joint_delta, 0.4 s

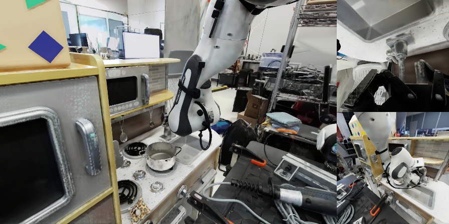R joints 0 61 -12 -105 15 207 9, 706 -197 192, 60 -31 -74, 46 89 0, 65. Camera 228 382 539, 61 -70 -36, -75 -66 3

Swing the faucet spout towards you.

R464479516479461476499499
